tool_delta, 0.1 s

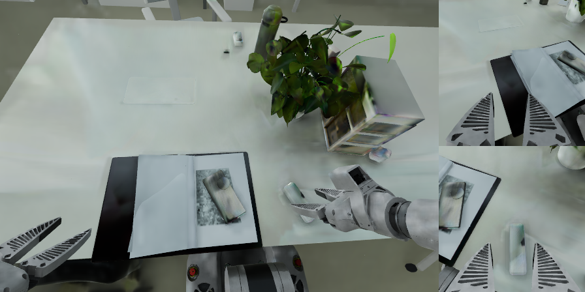R 288 541 114, -17 94 31, 88 0 47, 85. L -313 480 28, 18 78 59, 96 0 -29, 69. Camera 627, 5 88 47, 100 -6 0

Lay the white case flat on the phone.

R494506506500500499501 L500500500500500500501
